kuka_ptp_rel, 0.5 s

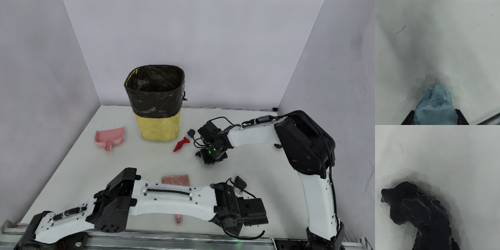R joints 43 122 79 -28 9 20, 356 -106 16, 35 12 -93, 35 -94 1, 25. L joints -86 151 135 -63 -19 -54, 99 -146 33, 35 -17 -92, -49 -87 -2, 40. Camera -161 -12 682, 75 1 -66, 3 -100 2

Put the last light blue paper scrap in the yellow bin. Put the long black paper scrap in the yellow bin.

R: PTP_REL {A1 -7.40, A2 -8.73, A3 4.24, A4 -3.21, A5 1.60, A6 -2.98}
R: GRIP(0.0)
L: PTP_REL {A1 12.06, A2 -16.09, A3 -6.76, A4 -2.79, A5 9.39, A6 11.85}
L: GRIP(0.0)
